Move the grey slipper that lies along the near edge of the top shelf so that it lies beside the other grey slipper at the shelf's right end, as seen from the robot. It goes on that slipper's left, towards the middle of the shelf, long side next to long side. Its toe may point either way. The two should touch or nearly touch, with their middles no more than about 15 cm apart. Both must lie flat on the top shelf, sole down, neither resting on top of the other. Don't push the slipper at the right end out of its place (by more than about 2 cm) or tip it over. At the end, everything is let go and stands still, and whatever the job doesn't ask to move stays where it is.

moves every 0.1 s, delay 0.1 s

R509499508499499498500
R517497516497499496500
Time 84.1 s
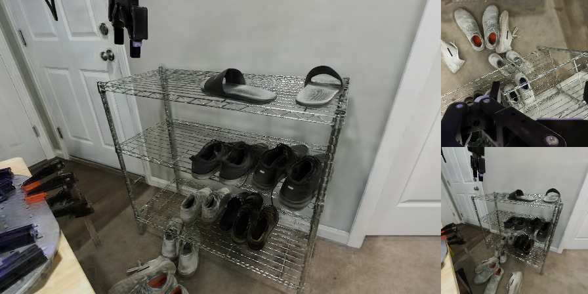C528 R442515395475596511437475574088e369411319

R532495530495498492500
R545494541492497489500
R557495550489497487500
R564497556487497485500
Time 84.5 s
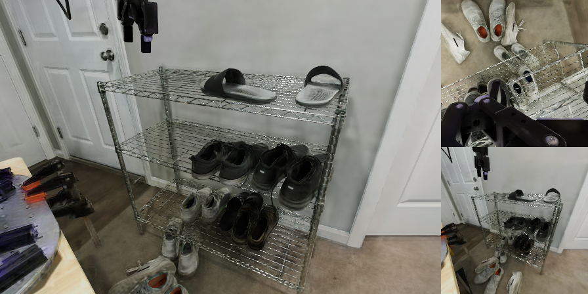C528 R450513403483598507433484573088e374411326

R569501558486497484500
R572504559486497483500
R573508558485497482500
R574511557485497481500
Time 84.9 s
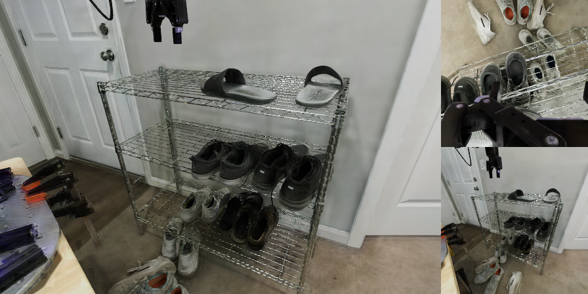C528 R467513418500600494429504570088e385413341

R573515553485496480500
R571518550486496480500
R562518542488497483500
R554518536491499486500
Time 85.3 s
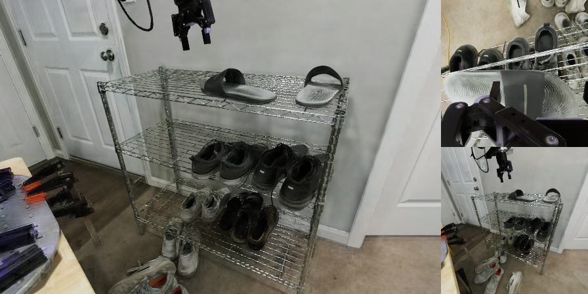C528 R483518429517597482428525565088e395419355

R542513526495500491500
R533508519497501494500
R524501511498501496500
R517496507499501497500
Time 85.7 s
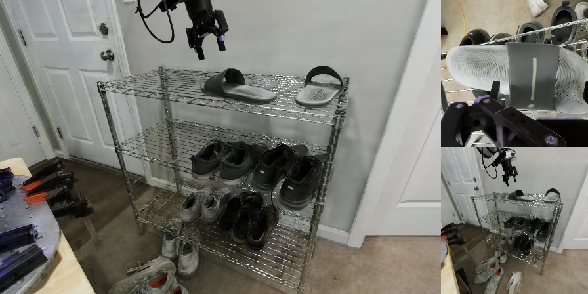C528 R493524436524594477429533562088e401426364

R512494504499501497500
R509494502
R508495500
R507496500
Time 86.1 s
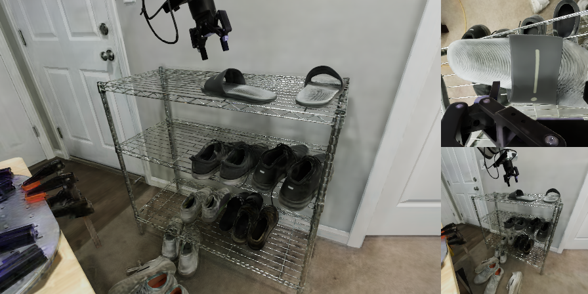C528 R495523438525594477429534562088e403427366

R506497500
R503498500
hold
hold
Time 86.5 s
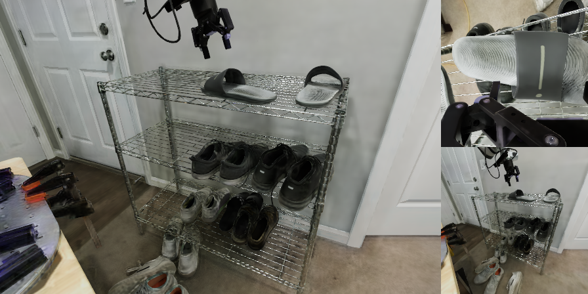C528 R496523438526593476430536562088e403428366

hold
hold
hold
hold
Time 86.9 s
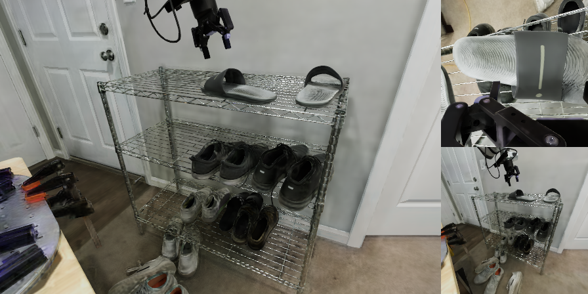C528 R496523438526593476431536562088e403428367

R502505502
R504511504
R506518506
R509523508
R510525506
R511526504
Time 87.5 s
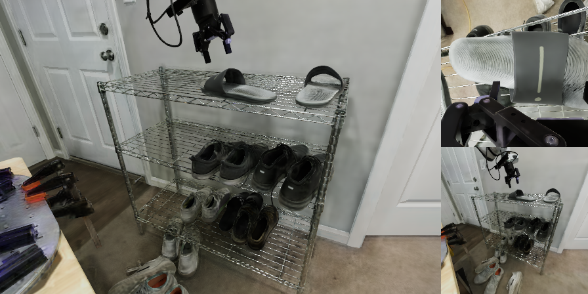C528 R497528438525593474431536562088e405430369

R511523502
R510520500
R509517500
R508516500
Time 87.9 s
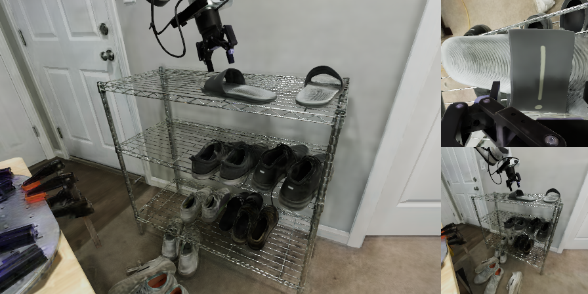C528 R499534438525593473431537562088e407433371

R507514499
R506514499
R505512499
R504510499
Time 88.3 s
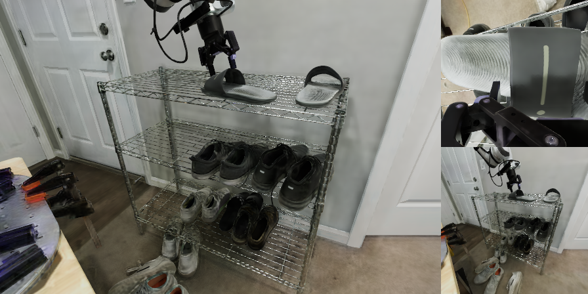C528 R501537437526593473431537562088e408434371

R503507499503499500460
R502505500503499500460
R502503500503499500460
R501503500503499500460
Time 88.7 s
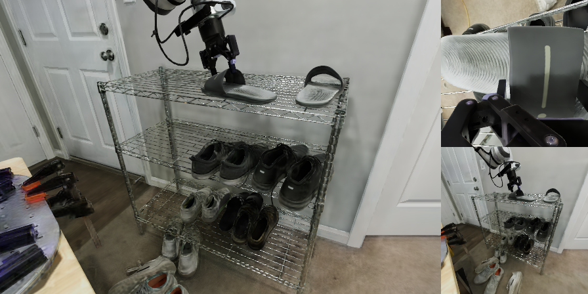C528 R501539437526593473431537562074e408435372

R501503500502499500460
R500503500502499500460
R499503500502499500460
R498503500
